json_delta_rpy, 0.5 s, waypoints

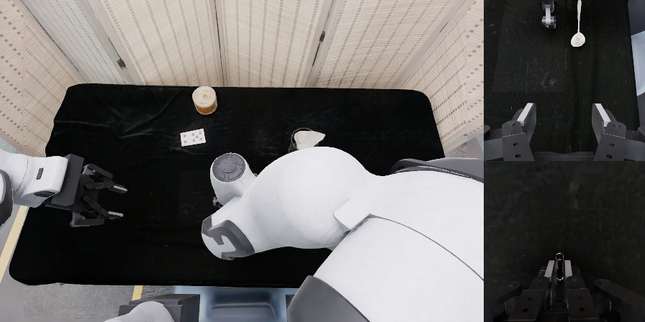R 338 19 25, 0 -1 -100, 3 -100 1, 7. L 295 291 239, 2 -53 -85, -100 -3 0, 51. Camera 128 -13 849, 41 1 -91, 0 -100 -1

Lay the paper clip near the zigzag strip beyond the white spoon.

{"right": {"position": {"x": 0.0, "y": -1.9, "z": 1.5}, "rotation": {"roll": 0.2, "pitch": 0.0, "yaw": -0.2}, "grip": 0.00}, "left": {"position": {"x": 0.0, "y": -0.6, "z": 0.2}, "rotation": {"roll": 0.0, "pitch": -0.2, "yaw": 0.1}}}
